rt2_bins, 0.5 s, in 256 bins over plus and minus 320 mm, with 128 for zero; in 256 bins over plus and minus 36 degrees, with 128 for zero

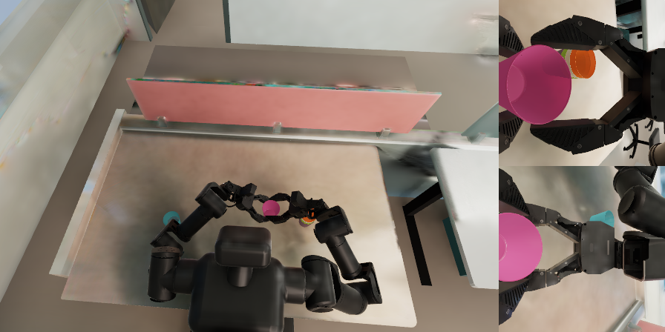R 340 -97 206, 14 80 -59, 98 -17 -1, 80. L 339 -106 157, -14 -81 -58, -99 17 0, 67. Camera -98 -27 1341, 50 2 -87, 6 -100 1

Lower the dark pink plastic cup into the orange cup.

0 128 128 128 128 128 128 76 128 129 130 126 127 127 1
